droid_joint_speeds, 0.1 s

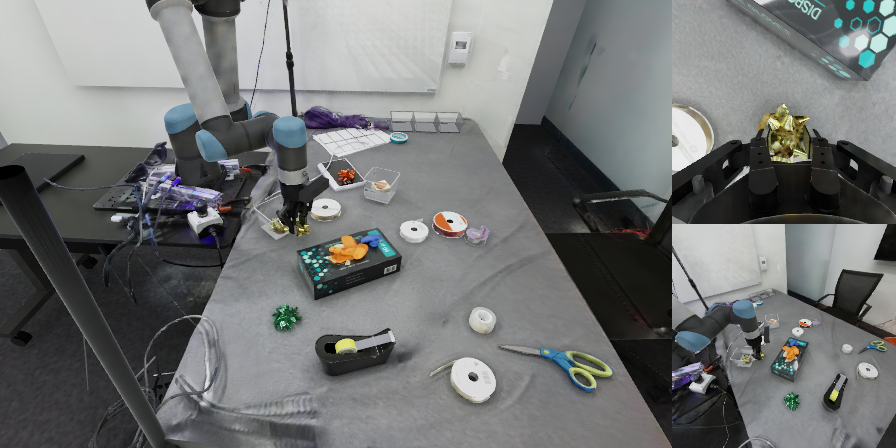R joints -230 -73 127 -144 -90 -20, 392 -259 65, 0 1 -100, -50 -87 0, 34. Camera 566 -1029 683, -7 78 -62, 100 8 0

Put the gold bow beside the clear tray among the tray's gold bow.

[-0.02, -0.45, -0.06, 0.53, 0.00, -0.32, 0.72]
